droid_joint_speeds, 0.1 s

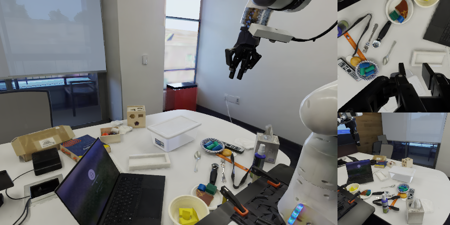R joints -8 -49 -5 -153 0 114 11, 333 -66 540, 17 5 -98, 39 91 11, 30. Camera -77 576 662, 73 -59 -36, -62 -79 4

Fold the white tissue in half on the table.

[-0.26, 0.69, -0.20, 0.11, -0.11, 0.69, 0.04, 0.73]
